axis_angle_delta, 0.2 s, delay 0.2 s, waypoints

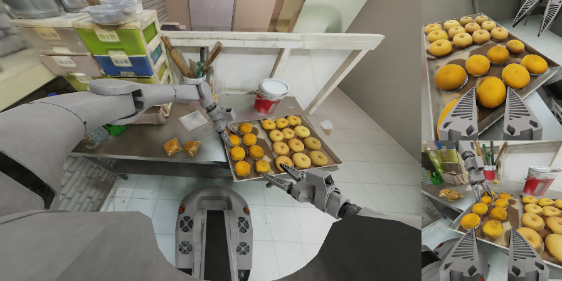R 263 -268 83, 72 37 -59, 46 -89 0, 97. L 482 -105 30, -22 -55 -81, -93 38 0, 87. Base. Head 0 55. Camera 48 25 612, 59 1 -81, 1 -100 0

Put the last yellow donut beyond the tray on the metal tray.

right position: 0.0 0.0 0.0; rotation: -0.99 -0.11 0.08 0.2; gripper: 9.8
left position: 1.5 4.2 5.8; rotation: 0.19 0.98 0.12 0.2; gripper: 8.8
base: 0.0 0.0 -0.1
head: 0.0 -0.4
